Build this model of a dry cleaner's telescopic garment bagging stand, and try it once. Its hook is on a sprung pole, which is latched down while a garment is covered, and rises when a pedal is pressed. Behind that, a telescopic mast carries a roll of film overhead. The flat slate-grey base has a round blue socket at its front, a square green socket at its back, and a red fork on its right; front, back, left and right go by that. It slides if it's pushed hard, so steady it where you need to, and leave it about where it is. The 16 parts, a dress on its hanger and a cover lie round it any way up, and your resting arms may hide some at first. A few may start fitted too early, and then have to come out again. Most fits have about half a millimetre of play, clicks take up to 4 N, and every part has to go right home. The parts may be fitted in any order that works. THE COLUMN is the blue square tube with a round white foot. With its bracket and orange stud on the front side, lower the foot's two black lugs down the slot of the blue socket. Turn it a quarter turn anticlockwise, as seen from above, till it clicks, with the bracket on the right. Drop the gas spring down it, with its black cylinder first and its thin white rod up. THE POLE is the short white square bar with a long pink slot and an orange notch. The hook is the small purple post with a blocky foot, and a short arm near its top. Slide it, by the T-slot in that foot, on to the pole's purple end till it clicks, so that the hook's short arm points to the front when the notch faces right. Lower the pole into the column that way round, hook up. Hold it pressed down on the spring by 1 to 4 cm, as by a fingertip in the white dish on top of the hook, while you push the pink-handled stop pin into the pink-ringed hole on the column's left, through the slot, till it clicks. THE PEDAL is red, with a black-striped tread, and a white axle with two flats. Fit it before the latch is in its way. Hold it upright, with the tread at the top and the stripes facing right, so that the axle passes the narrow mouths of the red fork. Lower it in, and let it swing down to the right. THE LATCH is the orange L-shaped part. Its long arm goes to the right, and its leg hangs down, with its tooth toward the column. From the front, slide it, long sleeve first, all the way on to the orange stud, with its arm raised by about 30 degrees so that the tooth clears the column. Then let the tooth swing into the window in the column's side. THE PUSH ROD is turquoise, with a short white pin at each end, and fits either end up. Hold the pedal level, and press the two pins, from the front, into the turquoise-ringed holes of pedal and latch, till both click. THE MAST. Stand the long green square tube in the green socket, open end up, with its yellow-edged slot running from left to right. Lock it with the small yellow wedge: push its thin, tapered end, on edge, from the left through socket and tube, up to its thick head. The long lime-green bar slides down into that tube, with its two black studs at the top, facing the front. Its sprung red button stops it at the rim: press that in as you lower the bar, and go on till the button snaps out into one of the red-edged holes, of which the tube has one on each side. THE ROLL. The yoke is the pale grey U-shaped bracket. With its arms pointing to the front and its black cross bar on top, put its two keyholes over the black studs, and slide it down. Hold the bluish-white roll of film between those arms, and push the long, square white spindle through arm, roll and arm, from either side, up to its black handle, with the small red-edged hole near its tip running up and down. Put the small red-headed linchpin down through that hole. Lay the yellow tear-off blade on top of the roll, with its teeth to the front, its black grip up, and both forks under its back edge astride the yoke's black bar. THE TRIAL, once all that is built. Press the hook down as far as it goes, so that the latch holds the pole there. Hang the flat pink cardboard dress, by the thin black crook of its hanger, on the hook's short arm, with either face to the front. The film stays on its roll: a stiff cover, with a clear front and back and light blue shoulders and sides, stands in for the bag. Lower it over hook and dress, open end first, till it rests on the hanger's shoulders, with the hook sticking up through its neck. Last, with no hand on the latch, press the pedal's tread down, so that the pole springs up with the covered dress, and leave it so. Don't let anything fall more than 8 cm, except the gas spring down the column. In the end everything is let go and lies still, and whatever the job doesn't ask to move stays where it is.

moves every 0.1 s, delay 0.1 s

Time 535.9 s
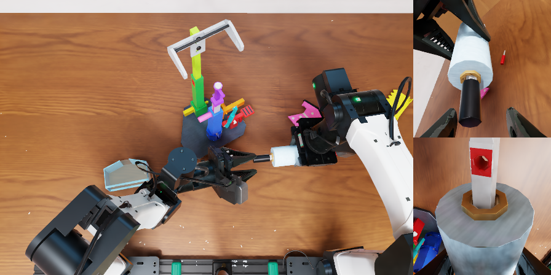C570 R548690307475597497513500401044 L526691302594519528507569428037

L504496508
L502499505
L500500502
hold
hold
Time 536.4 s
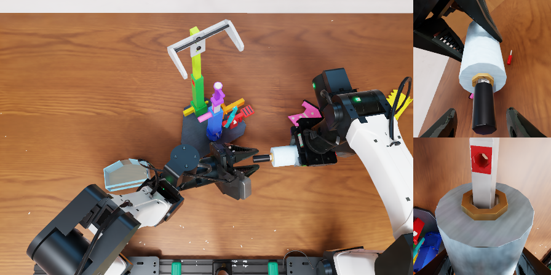C570 R548690307475597496513500401044 L527689304593519531510569428037

L500500500500500500463
L500500500500501500463
L500500500500501500484
L500500500500501500484
L500500500500501499484
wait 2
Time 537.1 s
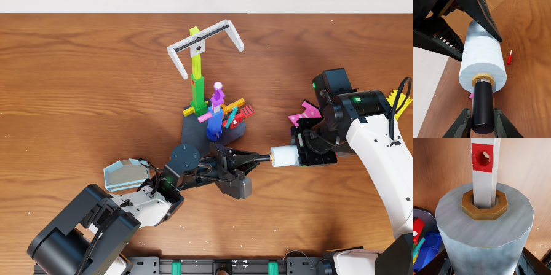C570 R548690307475597496513500401044 L527689304593519530510569428017

hold
hold
L500500498
L500500498
L500500498
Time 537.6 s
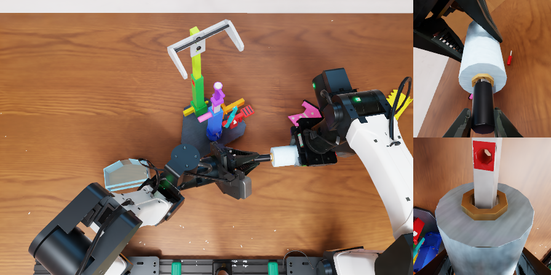C570 R548690307475597496513500401044 L527689304594518530510569428017

L500500498
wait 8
R501500500
R502500500
R506500501
R510500501
R517500502
R521500503
R523500504
R523501504
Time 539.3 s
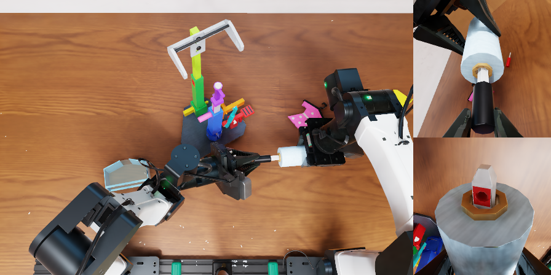C570 R553690306475597496511498401044 L528689304594518529509569428017

R523501504
R524501505
R524501505
R525502505
R525502505 L499502500
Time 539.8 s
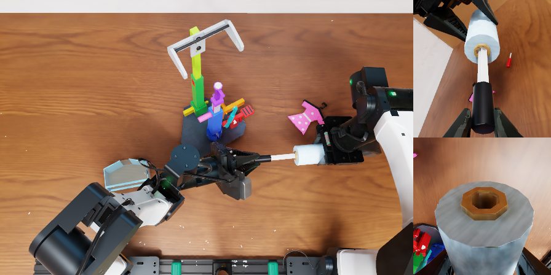C570 R562690307474597496511499401044 L528689304594517529509569428017

R525502505
R525502505
R525501504
R525501504
R523501504
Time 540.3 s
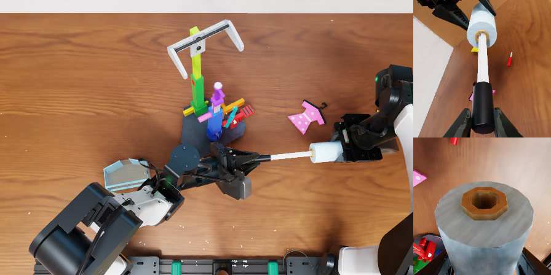C570 R572690309474596497511500401044 L527689304594517530510569428017

R518502503
R515501503
R513501503
R512501503
R512501503
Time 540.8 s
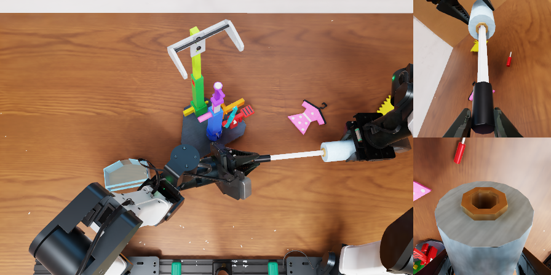C570 R578690310474597497512500401044 L527689304594518530510569428017

R510501502
R509501503
R509501503
R508501502
R506501502
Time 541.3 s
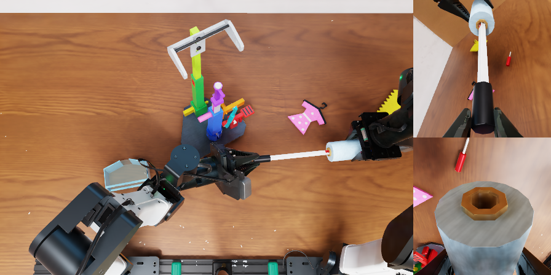C570 R581690310475597497513500401044 L527689304594518530509569428017

R503501502
R502501502
R501501502
hold
hold
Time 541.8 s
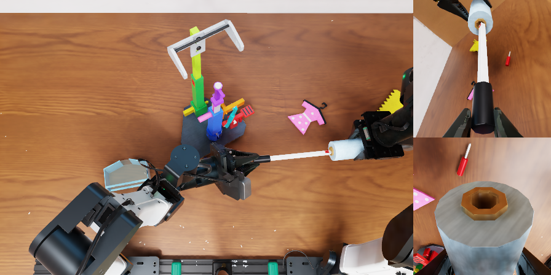C570 R582690311475597497513500401044 L527690304594518529509569428017

hold
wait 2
R503500500 L497499500
R506500500 L493500500
R510500500 L488500499
R512500500 L484497501
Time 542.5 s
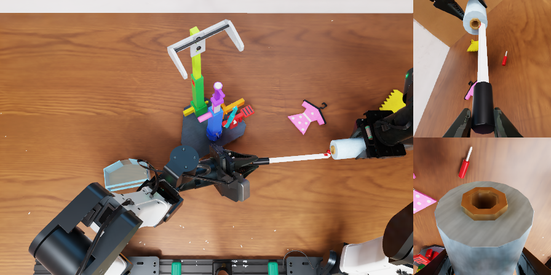C570 R584690311475597497512500401044 L526691302594519528508568427017

R510500499 L486487502
R506501499 L489480503
R502501498 L490467503502499498490
R501501498 L489457504503499498490
L491451506505499496490
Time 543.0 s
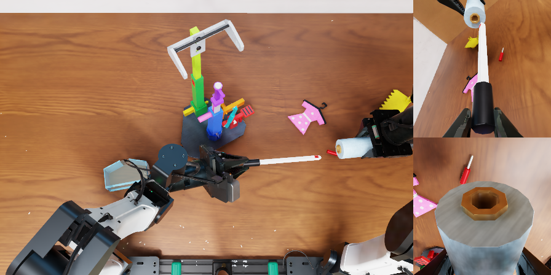C570 R586690312474597498512501401044 L520688301594523527506565424017

L493443509507499495490
L492441510506499496490
L490439510506499496490
L494447509508499495490
L493449508507499496490
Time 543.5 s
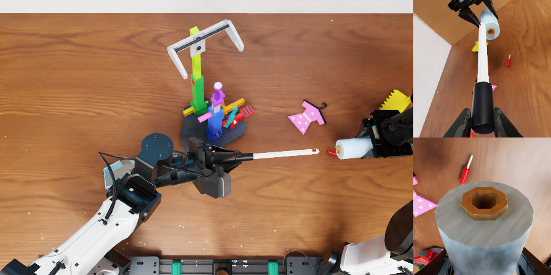C570 R586690311474597497513501401044 L515673301594522528507565424017

L491450507505499498490
L488441508506499497490
L492446508508499496490
R496498501501499500490 L490448506508500496490
R491496501502498500490 L487450505506499497490
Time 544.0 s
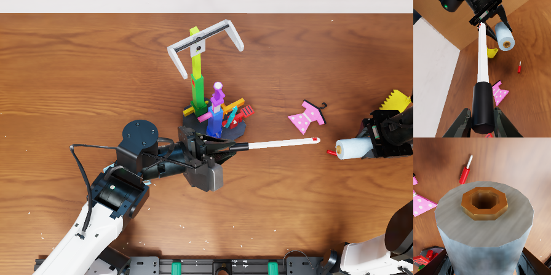C570 R587690311474597497513500401044 L511659301594521528508565424017

R487493502504498501490 L484443505506499497490
R488493502504498501490 L489449503507500497490
R479486503508497502490 L488450503508499497490
R469480505511496503490 L485451502506498498490
R461475505514495504490 L482444503507496498490
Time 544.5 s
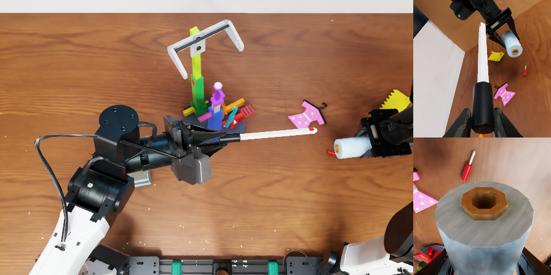C570 R584688312474597499515503401044 L506646301593521529509564424017

R468481503511497504490 L487451502508497498490
R459477504513497507490 L480445501508495498490
R448471506516495508490 L472440502506491499490
R435462507521493510490 L461430502509488499490
R431458506522493512490 L457428499511487499490
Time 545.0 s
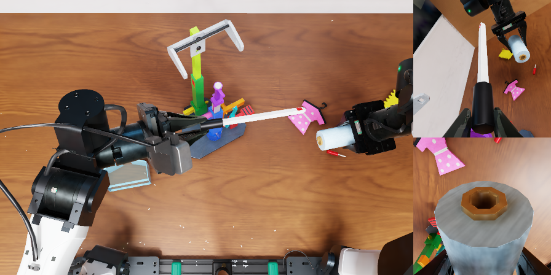C570 R567676316469593519525528407044 L495627302590521538517564425017

R439464503518495512490 L457445498510487500490
R448471501513497511490 L461460498510489501490
R454476500511497510490 L463471498508490501490
R466484498507498508490 L474477498508493501490
R466483497508498508490 L475486497508494502490
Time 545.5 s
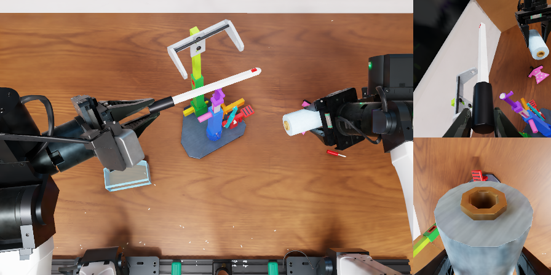C570 R549664319458583536528550418044 L478615302582519555529568432017

R464480498509497508490 L472495496507492502490
R458476498511496508490 L466498497508491502490
R468481496508498506490 L476498496507494502490
R470482497508498506490 L481506498505496502490
R468480499510498506490 L481513499504496502490
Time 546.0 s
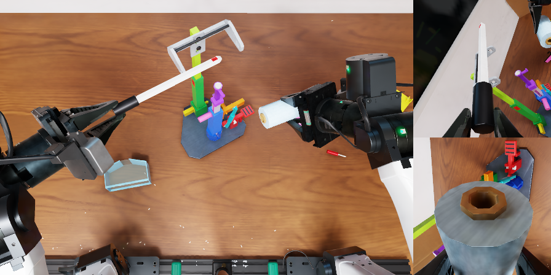C570 R536656321449574545529563428044 L467614301573517566537572441017

R463477500512497506490 L478518500503495501490
R472483497508498505490 L483513500504496502490
R473483497508499505490 L487511500504498502490
R470480500510498505490 L488512500503498502490
R464475499512497506490 L486515500503497501490
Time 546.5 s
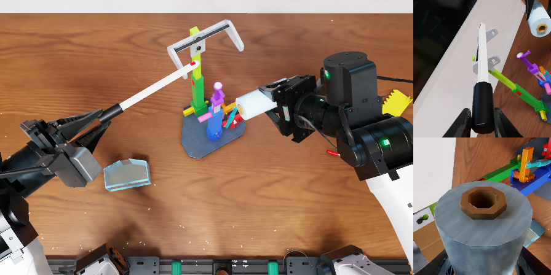C570 R523648323442563552528575440044 L460621300569516571540572444017

R475482498509498505490 L490511500503498502490
R477483500508499504490 L490513500503498502490
R477483502508499504490 L490514501503498502490
R474482502508498504490 L489516501502497501490
R479485503506499504490 L491512501
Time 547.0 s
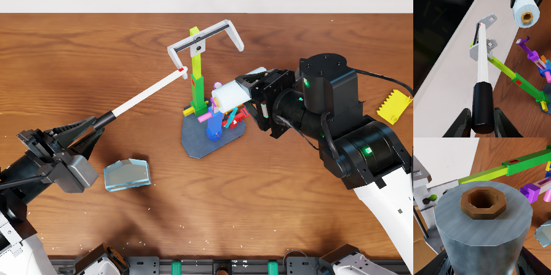C570 R512641324436553557527584452044 L455627300566516574542574447017

R484486504505500503490 L492511500502498500490
R487485504505500503490 L493510500
R488485504505500503490 L493511501
R489486503504500503490 L494508501502499501490
R490486502503500503490 L495507501
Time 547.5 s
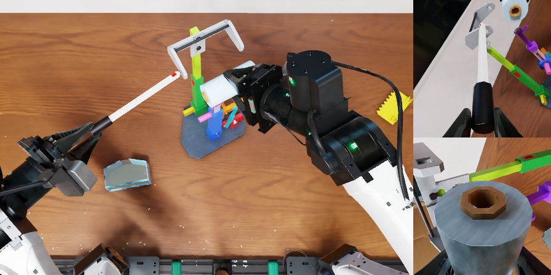C570 R508640326436550558527586456044 L453632300564515575543574449017

R491486501503500503490 L495506501
R492487501503500504490 L495506501
R492488502503499504490 L495506501501499500490
R492489502503499503490 L495507501
R493490500502499503490 L496504501
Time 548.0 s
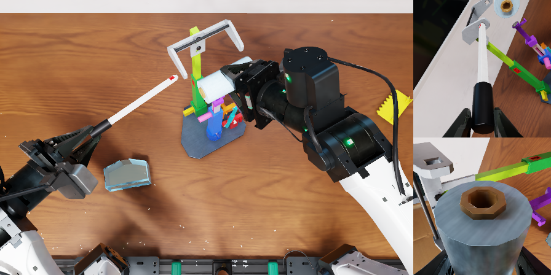C570 R506639327436549558526586457044 L452635299563515576542575450017

R494488499502499503490 L497501501
R494487498503499503490 L497500501
R494487498503499503490 L497500501
R494489497502499503490 L497500502
R495490497502499503490 L497500502
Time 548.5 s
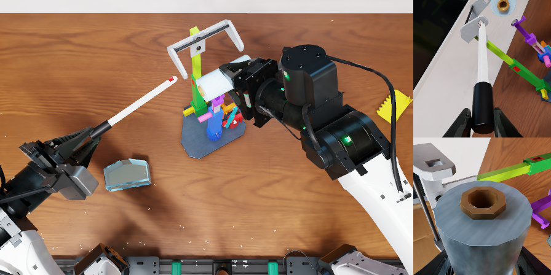C570 R506639328435549559526586457044 L452636299563515576542576450017

R496493497 L497500502
R498496498 L497500502
R499497498
R500497499
R500497499
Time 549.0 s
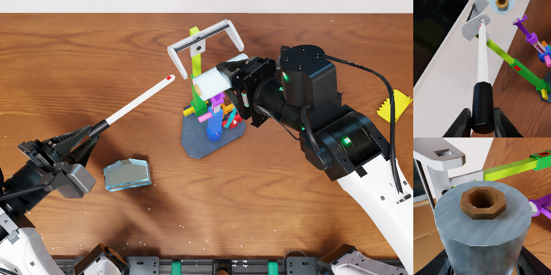C570 R504637328434547559525587458044 L451636300563515576543575450017

R500497499
R501497499
R501497499
R501498499
R501498499
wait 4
R499500501
R498500503
R498500506
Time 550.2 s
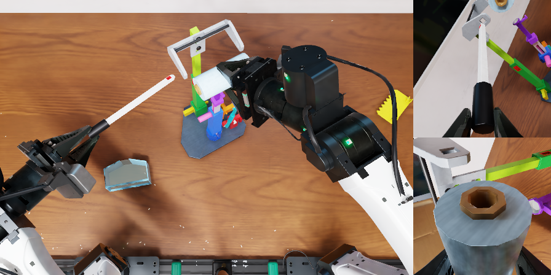C570 R504636327434546559524588459044 L451636300563515576543575450017

R497502508
R497505509
R496509511
R495510512
R495509511
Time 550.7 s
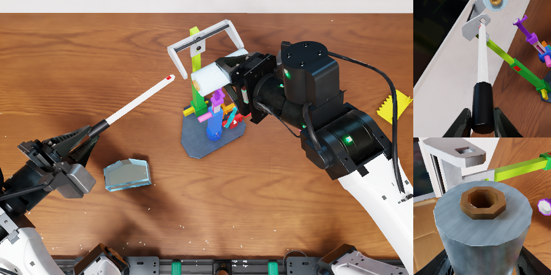C570 R503634329433545560523589460044 L451636300563515576543575450017

R495508510
R496508508
R497507507
R497508506
R497508505
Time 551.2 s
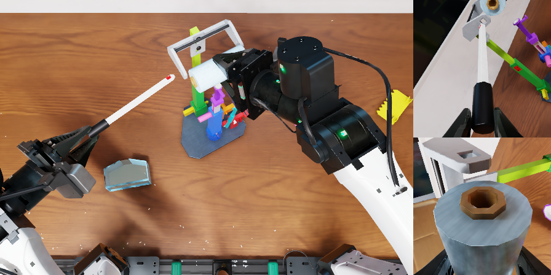C570 R503634330433545560523589460044 L451636300563515576543575450017

R498508505
R498509505
R498507504
R499504502
R500502501
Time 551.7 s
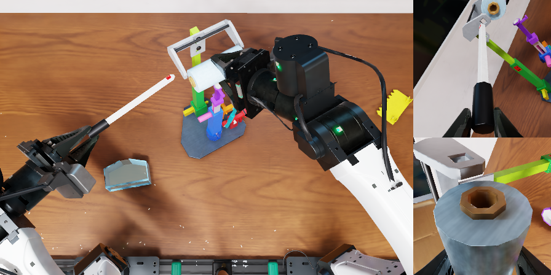C570 R502636331433546559524588459044 L451636300563515576543575450017

hold
hold
hold
R500500500
R499500500501501499490
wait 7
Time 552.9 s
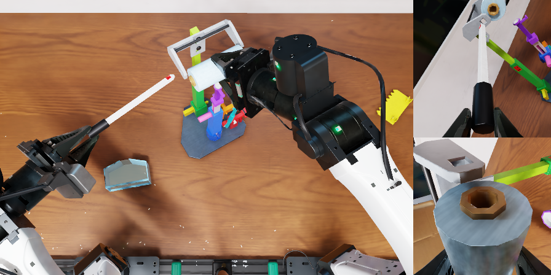C570 R502636332434546559524588459044 L451636300563515576543575450017

hold
hold
R498501499
R498500498
R499500498
R500501499
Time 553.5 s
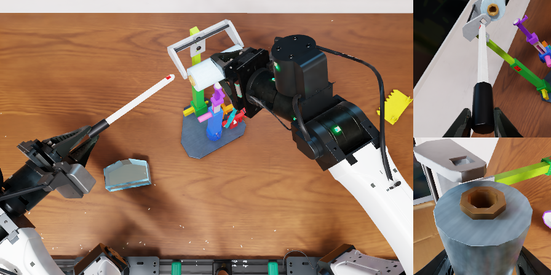C570 R502636332434546560524588459044 L451636300563515576543575450016

R501501500
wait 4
R500500500
R499500500
R500500502
R500500504
R500500505
R499500505
R498499504
R498498503
R499497503
